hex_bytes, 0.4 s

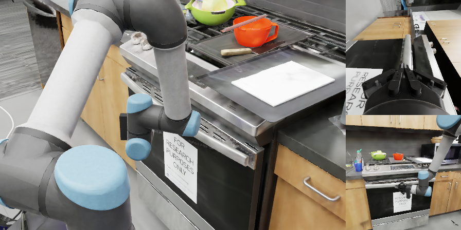R -90 742 1252, 5 9 99, 1 -100 9, 2. Camera 649, 0 52 85, 100 0 0

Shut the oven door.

7E280281D800800800FFF
